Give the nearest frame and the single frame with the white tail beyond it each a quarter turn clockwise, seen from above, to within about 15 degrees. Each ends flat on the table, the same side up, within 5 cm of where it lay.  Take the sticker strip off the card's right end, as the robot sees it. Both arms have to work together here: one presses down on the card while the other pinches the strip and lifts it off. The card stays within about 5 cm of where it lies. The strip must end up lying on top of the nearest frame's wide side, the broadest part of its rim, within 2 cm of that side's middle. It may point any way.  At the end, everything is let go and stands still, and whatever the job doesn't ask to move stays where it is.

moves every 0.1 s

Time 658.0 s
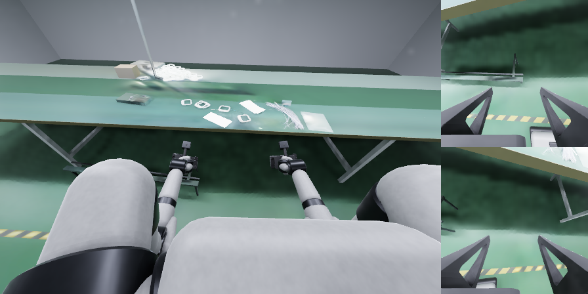C545 R589656382516568572598480497089e576600266 L451659382491570571598517496090e457601267

R492498496498493499500 L501498500499500500500
R486495494497487498500 L505495500497501499500
R472491487494474495491 L506490499494501498491
R463490480492465493492 L507481503493501497491
R462488477491461492489 L508477505493502496489
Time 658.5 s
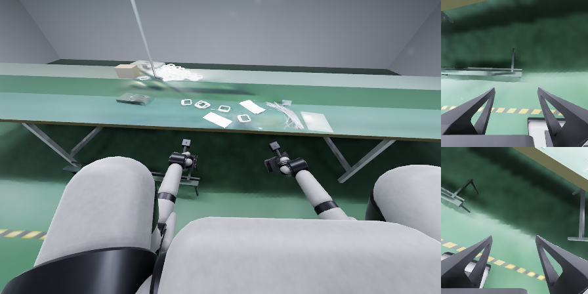C545 R573654375489575565590479539079e587596263 L452656380492577563599514495078e456600269

R464488477491461491493 L508479503493502496494
R464481483492461491489 L507481501493502497490
R462479484493461492493 L507482501492502497493
R463479485493461492490 L507480502492502497489
R462480484493461492493 L508479503493502496493
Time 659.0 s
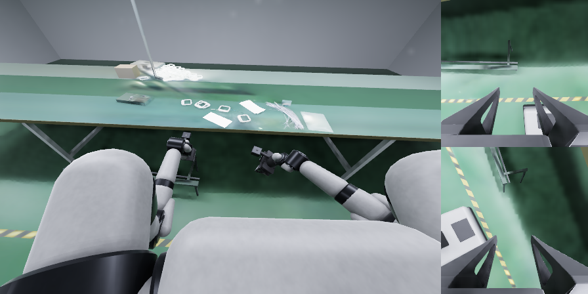C545 R547647361461588528530484594059e601578272 L455647380498587550599507491058e454595277

R460481485493460493489 L508480502493502496490
R462483484492461493493 L508482501492502497494
R462483486492463493490 L508482501492502497491
R457481486493463495494 L508482501492501497494
R468486492496473496495 L507487501495501497494
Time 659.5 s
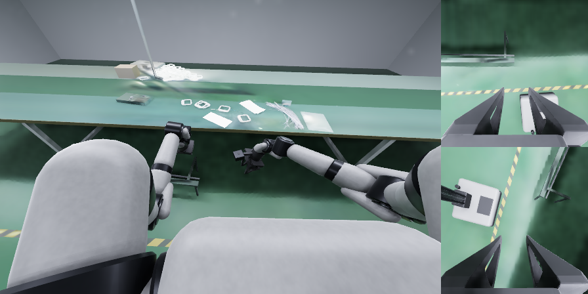C545 R529642353464593491471498596045e598569284 L455640380501592539599503490045e453590284

R480491496498483497500 L508491502497502497500
R493496498498492498500 L507497499498501498500
L505498500
L505499500
L505499500
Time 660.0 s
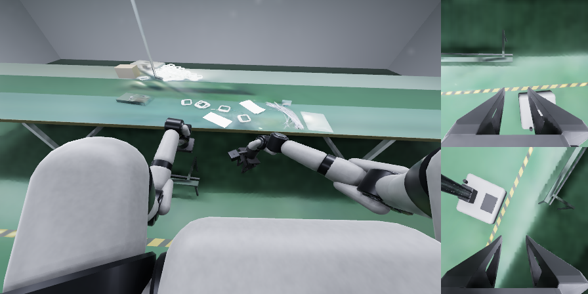C545 R526640352467593485461500592043e594568288 L456638380502593537599502490042e453588286

L504499500
L504499500
L503499500
L503500500
L502500500
hold
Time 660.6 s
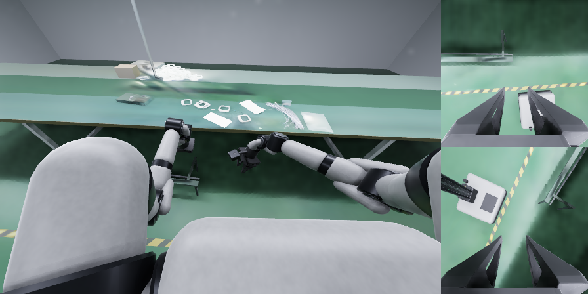C545 R526640352467593485461501592043e594568288 L457638380503593536599501489042e453588286

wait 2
B505501498
B510502497
B515502496
B518502497
B520503497
B520503496
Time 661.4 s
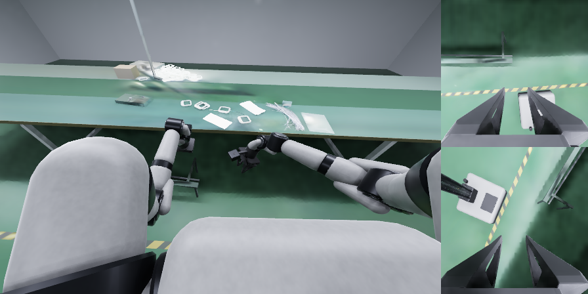C546 R527642347467593486462500592043e595570283 L459641376503593536599501488042e454590282

B520503496
B520503496
B519503496
B519503496
B519503496
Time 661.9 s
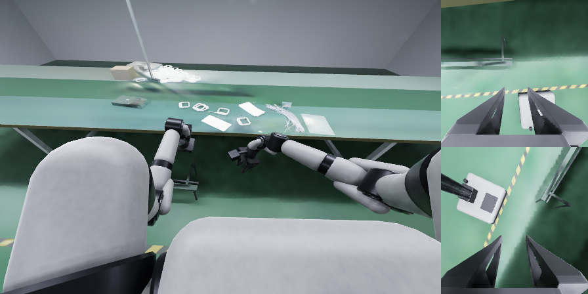C545 R526644352467593486462501592043e594571288 L458642381503593536599501488042e453591288

B519503496
B520503496
B520503496
B520503496
B520503496
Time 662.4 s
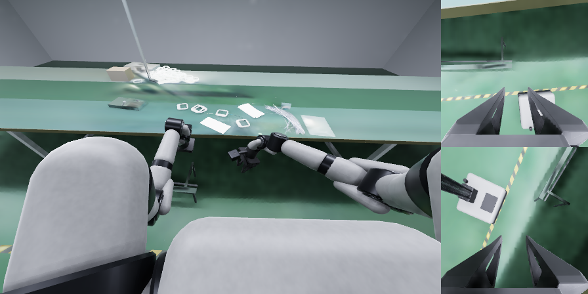C546 R526642351467593486462501593043e593570286 L457641381503593536599501488042e453590287

B520503496
B519503496
B519504496
B519504496
B519504496
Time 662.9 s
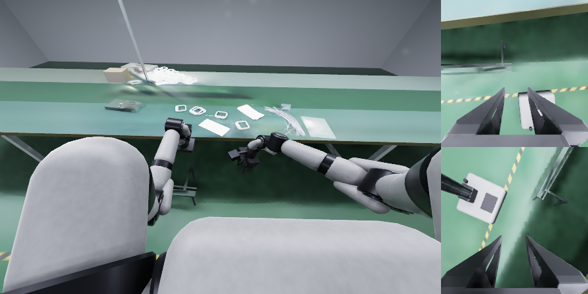C547 R529646350467593486462501593043e597574285 L461645380504593536599501487042e456594286

B520503496
B520503496
B520503496
B520503496
B519503496
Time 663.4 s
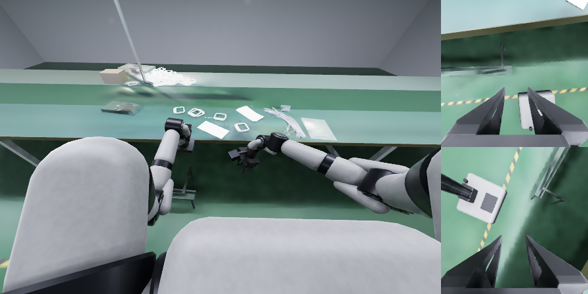C546 R523645350467593486462501592043e591572286 L454643379503593536599501488042e450593285

B519503496
B519503495
B519503496
B520503496
B520503496
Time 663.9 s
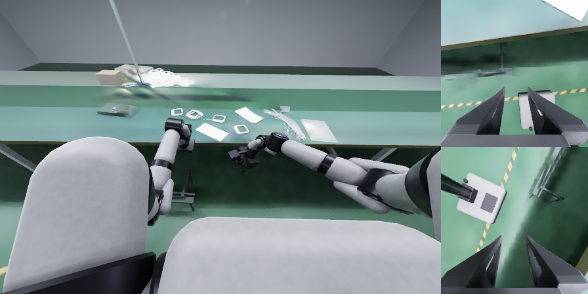C545 R526641356467593485461501592043e595568292 L458639385503593536599501489042e454589291

B520503496
B520503496
B519503496
B519503496
B519504496
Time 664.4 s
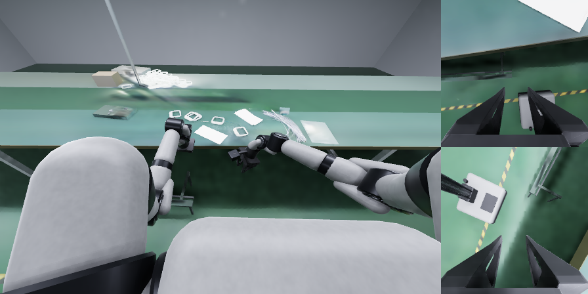C546 R524643347467593486461501592043e593570283 L456641376503593536599501489042e452591282

B519504496
B520504496
B520503496
B520503496
B520503496
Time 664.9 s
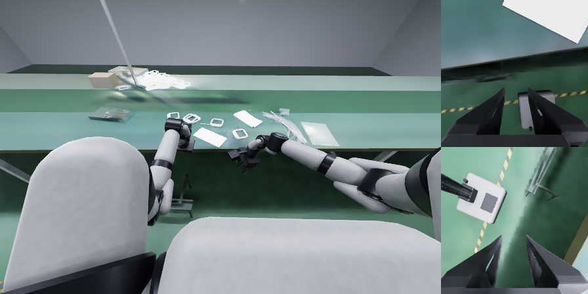C545 R527639353467593486461501592043e596566289 L459637382503593536599501489042e455587288

B519503496
B519503496
B519503496
B519503496
B520503496
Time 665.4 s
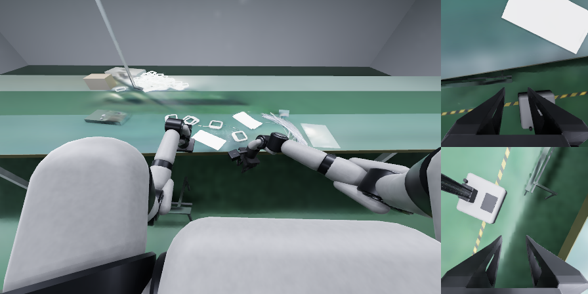C546 R527644350467593486461501592043e595572286 L458642379503593536599501488042e454592285

B520503496
B520503496
B519503496
B519504496
B519504496
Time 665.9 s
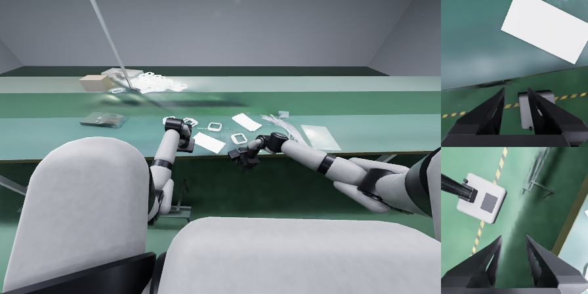C545 R530641350467593485461501592043e598569286 L461640379503593536599501489042e457589285

B519504495
B520503496
B520503496
B520503496
B519503496
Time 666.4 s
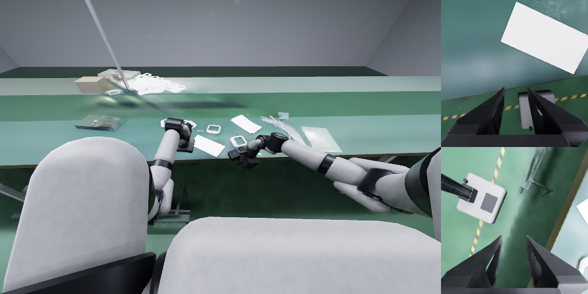C545 R523641355467593485460501592043e592569292 L454640383503593536599501490042e451589289

B519503496
B519503496
B519503496
B520503496
B520503496
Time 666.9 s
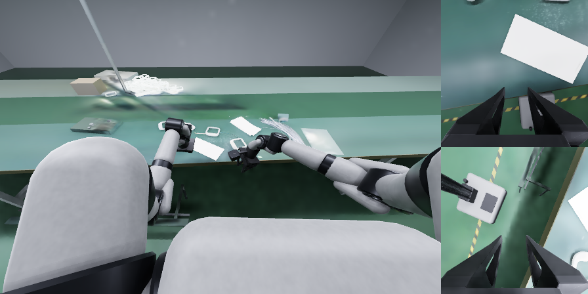C546 R528644349467593485461501592043e597571285 L459642378503593536599501489042e456592284

B520503496
B520503496
B519503496
B519503496
B519503496
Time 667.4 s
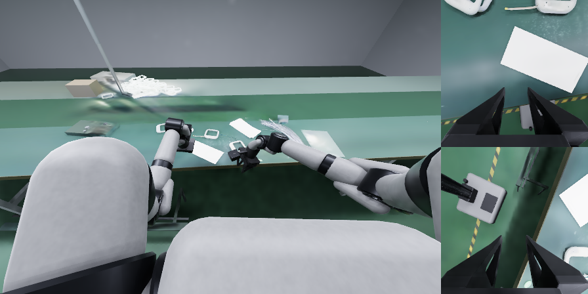C546 R529641351467593485461501592043e598568288 L460639380503593536599501489042e457589286

B519503496
B519503496
B520503496
B520502495
B520502495
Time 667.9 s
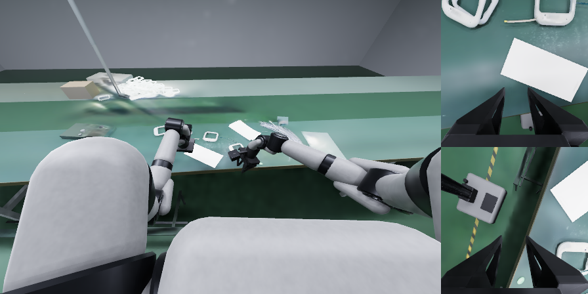C545 R522640349467593486462501593043e589568284 L453638378504593536599501488042e448588284

B520502496
B519502496
B519502496
B519502496
B520502496
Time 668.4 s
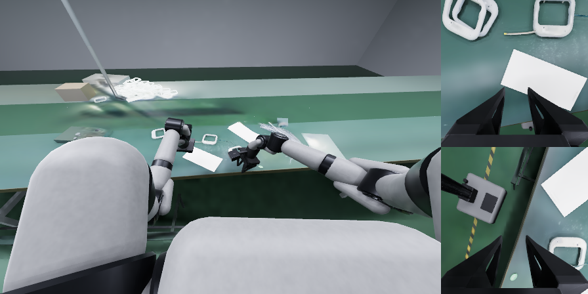C546 R524639351467593486462501592043e592567287 L456638380503593536599501488042e451587287

B520502496
B520502496
B520501496
B520501496
B520501496
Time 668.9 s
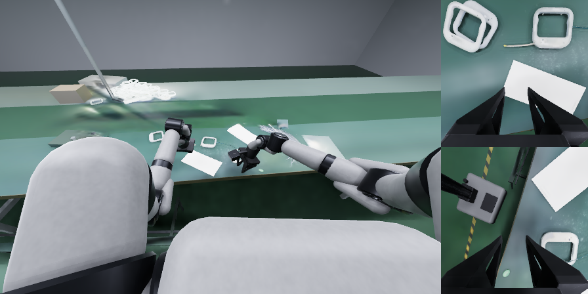C546 R526645351467593486461501592043e594572286 L458643380503593536599501488042e453593286

B520501496
B519502496
B519501496
B519501496
B520501496
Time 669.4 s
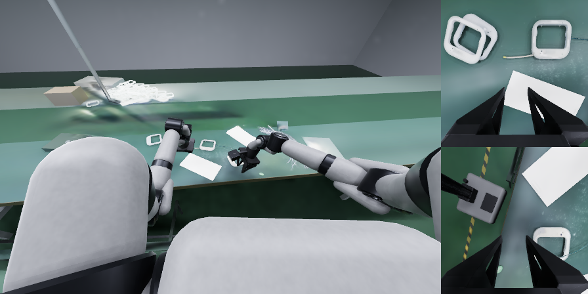C546 R521645351467593485461501592043e590572287 L453643380503593536599501489042e449593286

B520501496
B520502496
B520502496
B520502496
B520501496
